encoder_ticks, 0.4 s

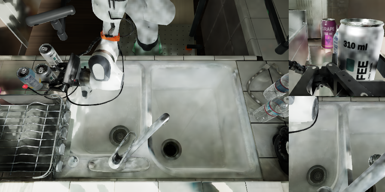R joints -20 4 -8 -150 -112 105 -24, 328 -433 93, -4 -100 -7, -100 4 0, 65. Camera 736 23 839, -41 -2 -91, -5 100 0
1815,2090,1952,343,778,3243,1772,65

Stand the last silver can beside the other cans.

1820,2079,1956,338,787,3240,1766,88
